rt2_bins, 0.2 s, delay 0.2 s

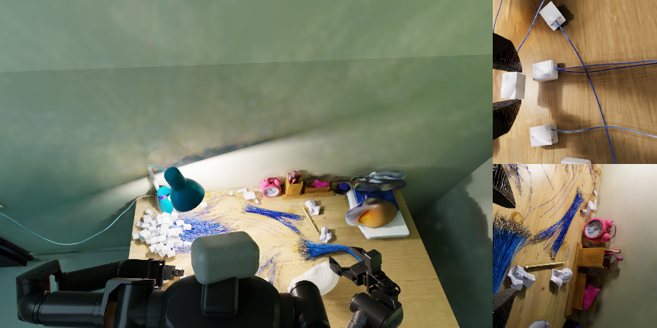R 271 -437 221, 74 34 -58, 40 -92 -2, 92. L 214 230 50, 22 -15 -96, 6 99 -14, 32. Camera -106 -42 1388, 56 -1 -83, 1 -100 3

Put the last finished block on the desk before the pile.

0 128 128 128 128 128 128 0 122 131 128 128 125 99 255
